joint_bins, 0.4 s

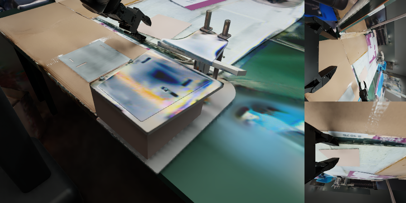R joints 82 -146 -58 -105 -39 51 -9, 608 -137 35, 75 11 -65, 65 9 76, 46. L joints 21 44 61 -141 35 78 -50, 370 435 211, 75 -31 -58, -40 -92 -2, 94. Camera -21 -803 501, 51 51 -69, 71 -71 0

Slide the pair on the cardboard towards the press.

124 136 127 110 124 138 122 123 128 128 128 128 128 128 128 255
